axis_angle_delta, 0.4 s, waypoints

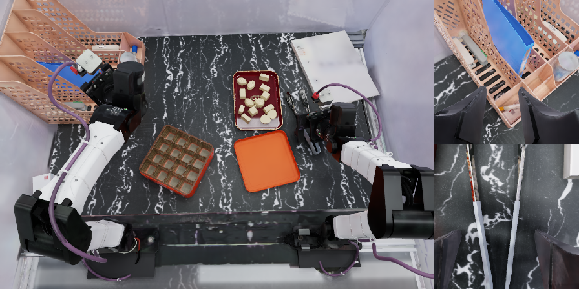R 356 -293 23, 67 17 -72, 24 -97 -1, 86. L 396 341 235, 60 75 -28, 79 -61 5, 39. Camera -10 23 894, 34 0 -94, -1 -100 -1

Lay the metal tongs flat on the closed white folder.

right position: 0.4 0.0 -0.6; rotation: -0.08 -0.17 -0.98 1.3; gripper: 8.6
left position: 0.3 -0.5 -1.4; rotation: 0.01 0.72 -0.70 1.4; gripper: 4.0
